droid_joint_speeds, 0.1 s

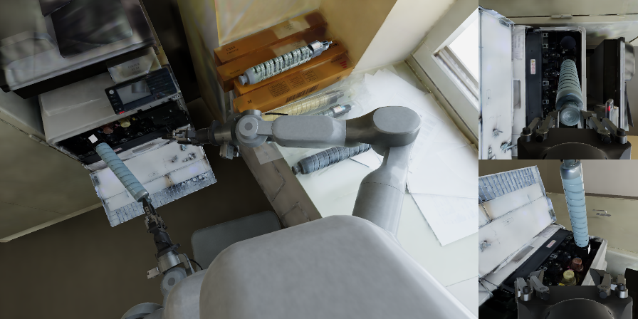R joints 26 49 -75 104 -19 5 -12, 515 138 84, 34 83 -45, -5 49 87, 75. L joints 113 -74 -25 -126 -101 -26 18, 342 272 14, 97 24 0, 0 1 100, 33. Camera 113 3 839, 34 -9 -94, -26 -97 0

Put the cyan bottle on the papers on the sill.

[-0.16, 0.30, -0.02, -0.22, -0.19, 0.04, 0.24, 0.15, 0.00, 0.00, 0.01, 0.00, -0.01, -0.01, 0.00, 1.00]
